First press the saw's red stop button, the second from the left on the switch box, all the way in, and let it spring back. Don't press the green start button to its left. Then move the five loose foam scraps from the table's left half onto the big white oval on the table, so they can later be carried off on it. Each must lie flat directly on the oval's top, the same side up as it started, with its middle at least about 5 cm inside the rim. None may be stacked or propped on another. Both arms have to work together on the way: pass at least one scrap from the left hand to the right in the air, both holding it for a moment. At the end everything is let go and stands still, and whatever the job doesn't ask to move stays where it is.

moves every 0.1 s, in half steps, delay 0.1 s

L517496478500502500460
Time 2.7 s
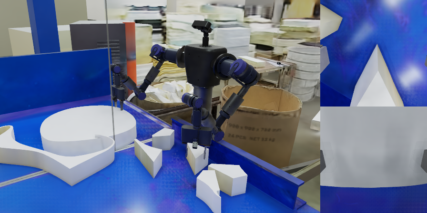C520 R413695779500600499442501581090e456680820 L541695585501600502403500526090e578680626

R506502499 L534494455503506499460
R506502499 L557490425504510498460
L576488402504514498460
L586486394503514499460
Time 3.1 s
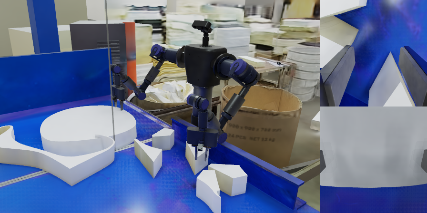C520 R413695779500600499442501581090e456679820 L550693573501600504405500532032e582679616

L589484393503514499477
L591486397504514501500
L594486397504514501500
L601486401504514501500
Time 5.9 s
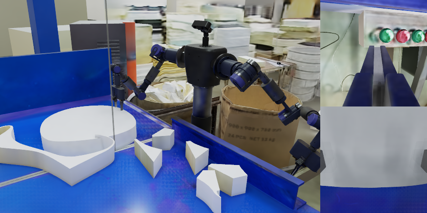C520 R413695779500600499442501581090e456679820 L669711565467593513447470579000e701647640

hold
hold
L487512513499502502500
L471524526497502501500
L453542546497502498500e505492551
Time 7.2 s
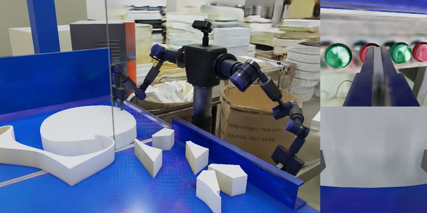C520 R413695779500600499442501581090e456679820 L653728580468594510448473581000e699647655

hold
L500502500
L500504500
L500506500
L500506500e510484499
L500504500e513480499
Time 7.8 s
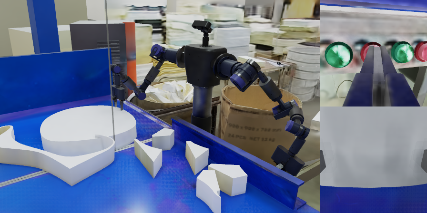C520 R413695779500600499442501581090e456679820 L653729580468594510448473581000e700647655

L503504502
L502504501
L500504500
L500506500
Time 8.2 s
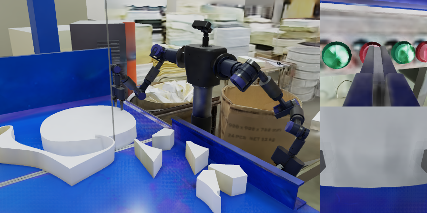C520 R413695779500600499442501581090e456679820 L653730580468594510448473581000e701645655

L500504500e507488500
L500504500e510484499
L502504501
L500504500
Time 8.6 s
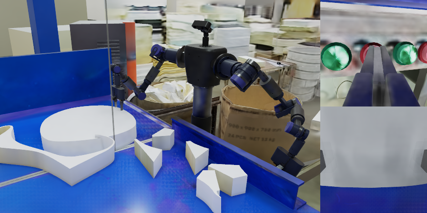C520 R413695779500600499442501581090e456679820 L653731580468594510448473581000e702644655

hold
L499504502
L500504500
L500504500
L500504500
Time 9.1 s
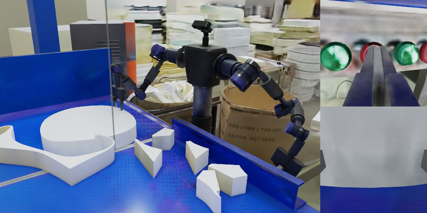C520 R413695779500600499442501581090e456679820 L653731580468594511448473581000e702644655

L500504500
L500504500e506490502
L500504500e507488500
L500500500
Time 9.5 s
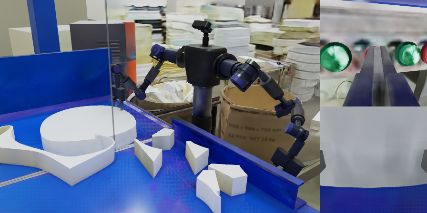C520 R413695779500600499442501581090e456679820 L653732580468594511448473581000e702643654

hold
L500500500
hold
R508496481499486502500 L500472500
R515492459501472503500 L500446500
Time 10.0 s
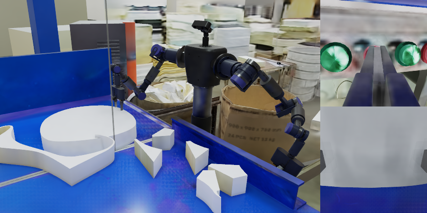C520 R413695778500600499440501580090e456679819 L653731580468594511448473581000e703642654

R524488430499454504500 L501412491500502500500
R534484408498440506500 L499384483500506500500
R543484402499434509500 L498378463498514499500
R547484399501432510500e478484461 L496378447497520501500
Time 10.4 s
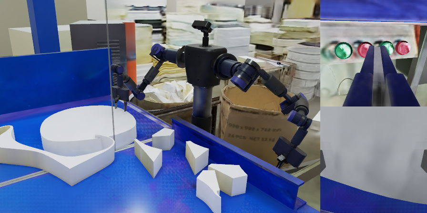C520 R419693763496600498415498553090e453678813 L652711578468594512450473583000e708633649

R552488403501432510500e478482461 L491390427497526501540
R551490407501430510500 L488404413497532501540e512430376
R558492409502432511500 L481422397493540503540e497436366
R559492410502432511500 L475438388492546502540
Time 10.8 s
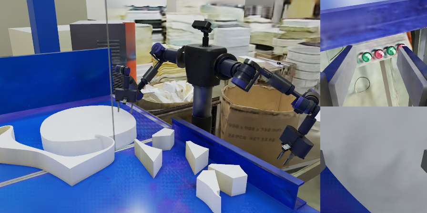C520 R428691745491600496401492509090e450675805 L651691564470594516466474590037e711622630

R563494412503432509500 L463458385489550502539
R564496413505434511500 L452472387489554505518
R569496414504434512500 L438488397486558503500
R570496415504432512500 L429502408483560503500
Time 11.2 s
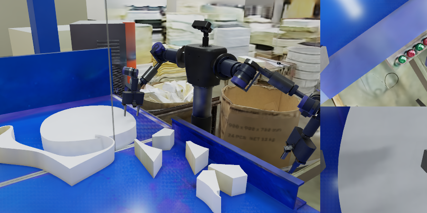C520 R444690724486599493413484453090e449671792 L642681537475595519509483598090e703614599

R569498416506432513500 L415516425481560504500e437508413
R572498416506432513500 L402526438479560503500e437514425
R572498420507434514500 L394530454480560501500
R574500420508434517500 L389532465480560501500
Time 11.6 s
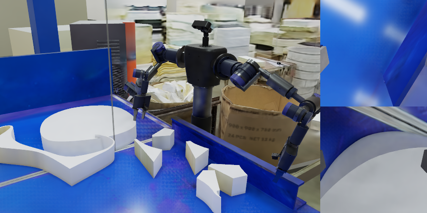C520 R459690706481598490451481415090e451665779 L624686523482597516553496585090e690613580

R575500422510432518500 L386530478483558501500
R574500424510432518500 L383524485485556497500e425486436
R574500427511434519500e543472438 L378512492488552497500e412476433
R578502429513434520500e553474437 L368502497492550497500
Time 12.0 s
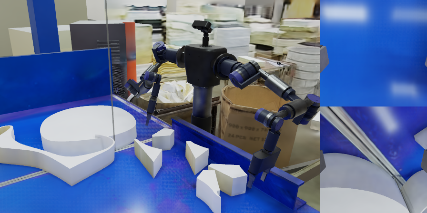C520 R474691689474596486502486401090e455657765 L599692519488599511584504554090e674610566

R573504440512442518500 L366494510497542498500
R566504450511446517500 L369492524499536497500
R546502466507462514500 L378488530501528498500e396596480
R533502479505476511500e545508486 L387492538503520499500e400592489
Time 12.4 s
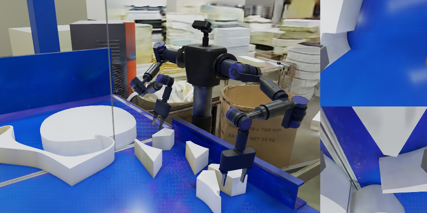C520 R488692677468593482544498410090e463652754 L573693522496599512597501526090e653610555

R517500489502488504500e540522500 L419496533502512501500
R506500499 L449498524500506500500
L478500512
L492498502
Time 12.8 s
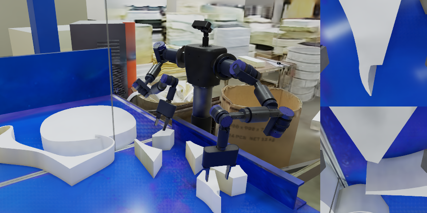C520 R493691675468593480552500415090e469653753 L558692528497599513598501518090e639622554

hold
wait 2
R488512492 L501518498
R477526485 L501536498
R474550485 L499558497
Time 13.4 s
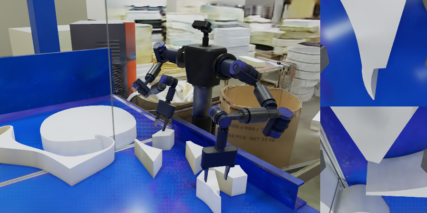C520 R491693674468593480552500415090e469654753 L557694528497599513598501518090e638623554

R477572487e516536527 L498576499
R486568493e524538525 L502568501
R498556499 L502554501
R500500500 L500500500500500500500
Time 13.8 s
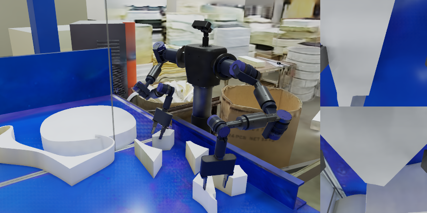C520 R487706671468593481552500415090e471659758 L556704528496599513598502517090e638626555

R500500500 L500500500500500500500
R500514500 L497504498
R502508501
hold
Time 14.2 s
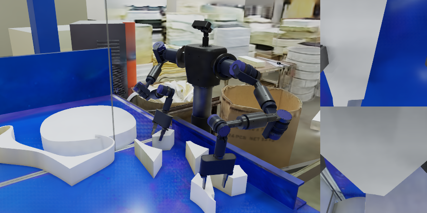C520 R487708672468593481552501415090e471660759 L555703528495599512598503517090e638626555

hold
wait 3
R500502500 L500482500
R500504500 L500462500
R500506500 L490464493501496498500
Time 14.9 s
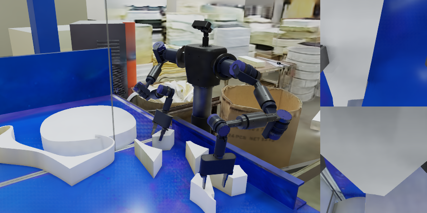C520 R487708672468593481552501415090e471660759 L555701528495599513599502517090e637626555

R500506500 L482468483501492498500
R500506500 L473488475501488498500
R500506500e516510505 L467508474501484498500
R500506500e516510505 L477536485501490498500
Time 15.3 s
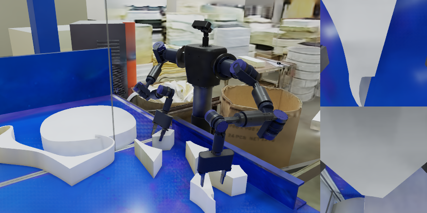C520 R487709671468593481552500415090e471661759 L551696524496599513597501524090e632626554

R503508499 L490560493
R503506499 L498562499
R502504501 L501556503
R500504500 L502542501e495526511
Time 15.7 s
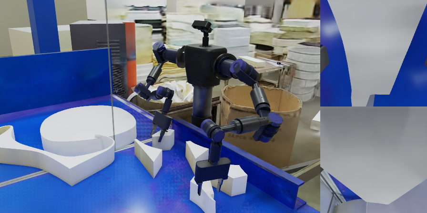C520 R486711672467593481552501414090e473662760 L549706522496599513596501527090e627630555

L500528500e495522508
L499516502
hold
hold
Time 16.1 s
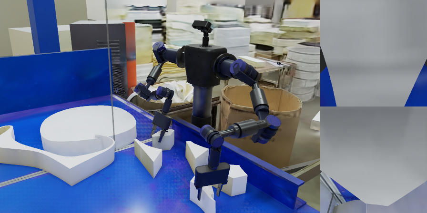C520 R486711672468593481552501414090e473662760 L549713522496599513596500527090e627634557

hold
R500502500500500500460 L500500500500500500460
R500502500500500500460 L500500500500500500460
R500500500500500500460 L500500500500500500460
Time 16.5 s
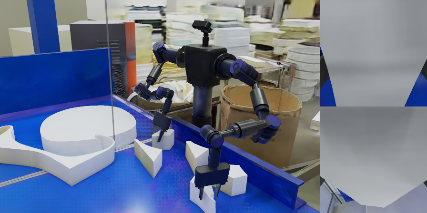C520 R486711672468593481552500414068e473662760 L549713522496599513596500527064e627634557

R500500500500500500460 L500500500500500500460
R500500500500500500460 L500500500500500500460
R500502500500500500460 L500500500500500500460
R499472502 L500500500500500500460
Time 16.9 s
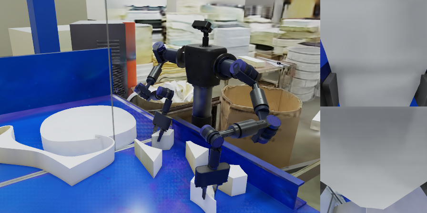C520 R486711672468593481552501414064e472662760 L549713522496599513596500527043e627634557

R497442501
R475412510 L502476501
R454390520 L501450503
R424400532497500501490e450484508 L485432533500494500490
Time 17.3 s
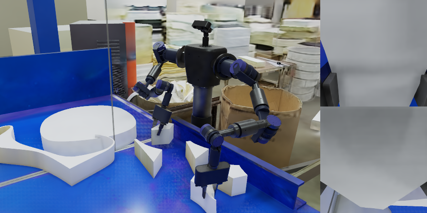C520 R484697673468593481552500415064e469659758 L549710523497599513597500526042e627633556

R399420544497500498490e440496530 L471422562500488500490
R387438552 L459430588502488501490
R376452557497504498490 L453440605502486501490
R377462560496506499490 L447448614500484500490e465534513
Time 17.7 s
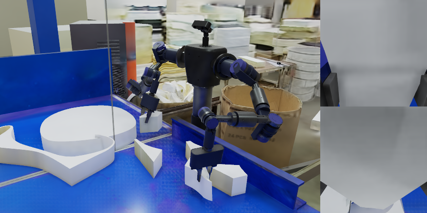C520 R463681683469593479552498415064e456656764 L543695537495599513593500536042e626632556

R376470562497506501490e441506561 L445452617500484500490e449542516
R373476565498506499490e447508566 L440456621502486501490
R376482565498508499490 L440460616502486501490
R375486566498512499490 L439462618500486500490
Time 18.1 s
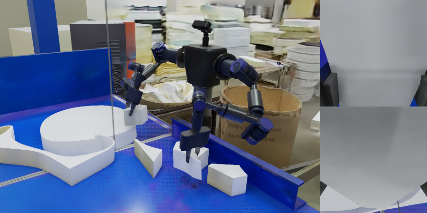C520 R436674696468592478549496413064e442656777 L531684562493599513588500548042e616638559

R376488569498514499490 L438462620500486500490
R375492574498514499490 L437464621500486500490e396538542
R376494576498516499490 L439468622500486500490e389540552
R380496577500520500490e472498561 L439474625502484501490
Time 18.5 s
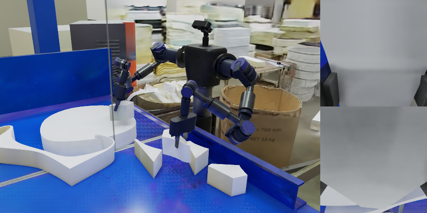C520 R413671709467592480542495409064e431655790 L520678585493599512582499557042e599643564

R379498579500522500490e476496558 L440476628499482502490
R382498581500522500490 L444482629499480502490
R384498582502522501490 L449486629500480500490
R384498582503522499490 L455492631500476500490e406528596
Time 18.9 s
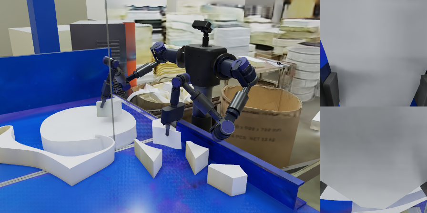C520 R385671728465593485526495404064e424653804 L506673615490599511571499571042e575649578

R385498580503520499490 L459496636500474500490e411532609
R381496582502520501490 L464506639500472500490
R384494582502520501490 L466512636499470502490
R386494583503518499490 L472516623499470502490
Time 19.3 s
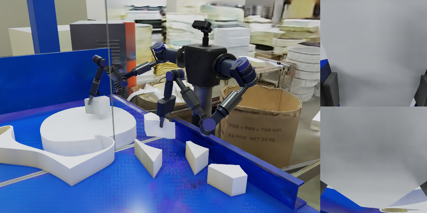C520 R360671745464593493511497401064e418648814 L498673644488599508553500585042e558653599

R385492580503518499490 L480518611498472499490
R381494582503518499490e480468508 L488514581500480500490e478518581
R385498580503516499490e481468504 L493512555500488500490e490518558
R392510577503516499490 L497506527
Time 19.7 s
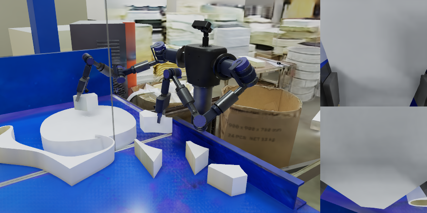C520 R335670763464593500498499400063e414641819 L494676665486599505537500593042e550656616

R392516577502516501490 L498502506
R427534553502510501490
R456546531502506501490
R478544515
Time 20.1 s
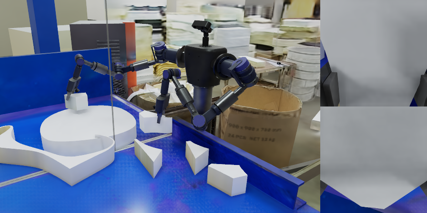C520 R315675777463593505488500401063e410635820 L493677666487599505535500594042e550657619

R496536502
R500522500
R500508500
R501502498500500500528
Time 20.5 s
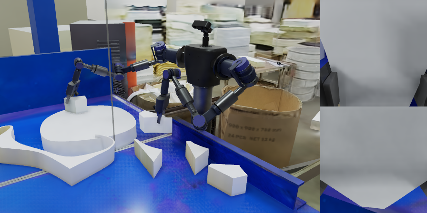C520 R313681779463593506488501401063e411637820 L493677666487599505535500594042e550657619

R500498500500500500528
R500498500500500500519
hold
hold
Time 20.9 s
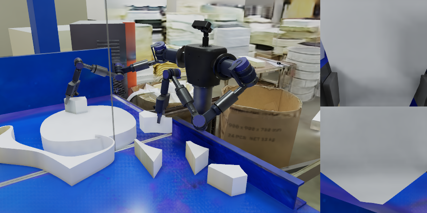C520 R313681779463593506488501401091e411637820 L493677666487599505535500594042e550657619

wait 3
R500474500
R500448500
R501434498
R504428498498502499500
R535440487488508497500
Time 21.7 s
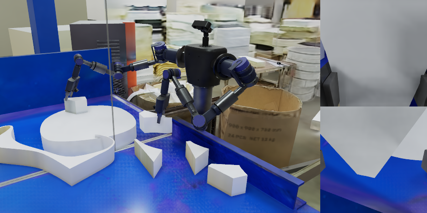C520 R315671777463593505488500401091e410634819 L493677666487599505535500594042e550657619

R566454476479514496500
R595472464471520493500
R614484458466524490500
R619494454467522485500e534560499
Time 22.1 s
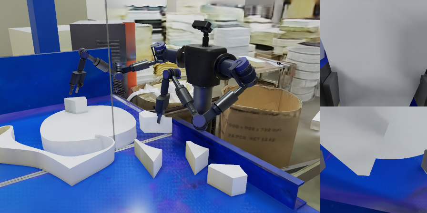C520 R330661771466594493474483405091e411637821 L493677666487599505535500594042e550657619

R617498450469522485500e539560485
R617502445470522483500
R617504443472518481500
R615506437475518479500
